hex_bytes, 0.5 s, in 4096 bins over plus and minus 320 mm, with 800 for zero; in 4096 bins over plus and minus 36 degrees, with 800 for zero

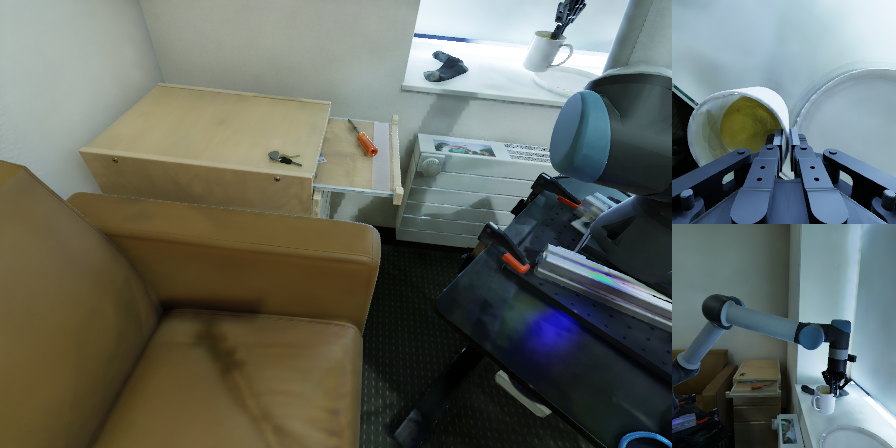R 694 275 1107, -6 100 -4, 81 7 58, 6. Camera 469, 4 72 69, 100 -6 0

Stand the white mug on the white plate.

6D4ADD7FB80B8269B8FFB
